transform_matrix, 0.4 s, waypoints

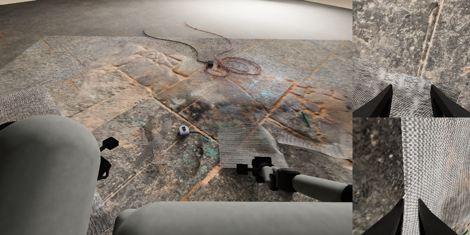R 452 -304 37, 58 -2 -82, 82 -2 58, 16. L 371 335 132, 7 -5 -100, -54 -84 0, 45. Base. Camera 62 62 755, 70 -1 -72, 0 -100 2
right matrix: 0.027 0.816 0.578 0.452 1.000 -0.020 -0.018 -0.304 -0.003 0.578 -0.816 0.037; gripper: 0.016
left matrix: 0.842 -0.535 0.073 0.371 -0.533 -0.845 -0.049 0.335 0.088 0.002 -0.996 0.132; gripper: 0.045
base: 0.000 0.000 0.000

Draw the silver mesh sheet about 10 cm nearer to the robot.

right matrix: 0.022 0.817 0.577 0.449 1.000 -0.020 -0.009 -0.302 0.004 0.577 -0.817 0.033; gripper: 0.011
left matrix: 0.841 -0.536 0.073 0.371 -0.533 -0.844 -0.050 0.335 0.089 0.002 -0.996 0.132; gripper: 0.046
